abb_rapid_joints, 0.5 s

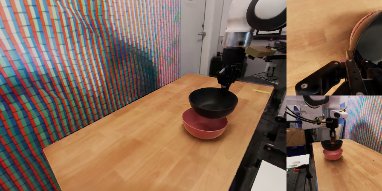R joints 11 -12 0 -155 11 145 11, 397 93 157, 1 12 -99, 16 98 12, 3. Camera 198 678 416, 71 -56 -43, -65 -75 -8
MoveAbsJ [11.4,-12.1,-0.5,-155.3,11.3,145.3,11.2], vmax, fine, tool0;
g_MoveTo 3.2;

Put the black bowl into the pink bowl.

MoveAbsJ [13.4,-10.3,0.4,-154.4,15.3,147.2,12.1], vmax, fine, tool0;
g_MoveTo 0.0;
